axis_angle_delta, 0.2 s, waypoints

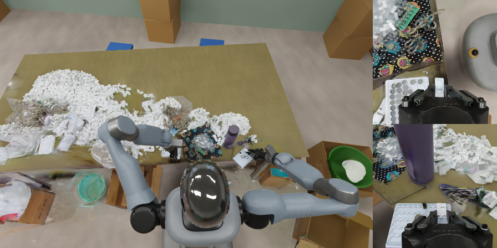R 424 -379 33, 53 42 -74, 62 -78 0, 18. L 399 113 51, -2 -17 -99, -99 15 0, 18. Camera -86 41 1325, 50 0 -86, -4 -100 -2

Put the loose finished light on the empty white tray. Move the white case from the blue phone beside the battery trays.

right position: 0.0 0.0 0.0; rotation: -0.66 0.53 -0.53 0.1; gripper: 1.1
left position: -0.2 0.0 -1.0; rotation: 0.02 -0.02 -1.00 2.0; gripper: 1.1
